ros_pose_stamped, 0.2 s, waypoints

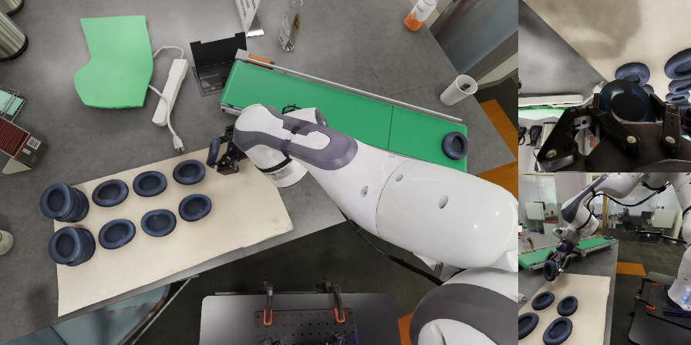R 588 260 95, 8 70 -71, -99 15 4, 77. Camera 291 202 818, 32 -9 -94, -1 -100 9
pose: {position: {x: 0.5883, y: 0.2602, z: 0.0949}, orientation: {x: -0.596, y: 0.708, z: 0.261, w: 0.275}}
gripper: {position: 0.0771}

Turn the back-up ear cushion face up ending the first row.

pose: {position: {x: 0.6002, y: 0.2641, z: 0.0760}, orientation: {x: -0.607, y: 0.670, z: 0.287, w: 0.315}}
gripper: {position: 0.0379}
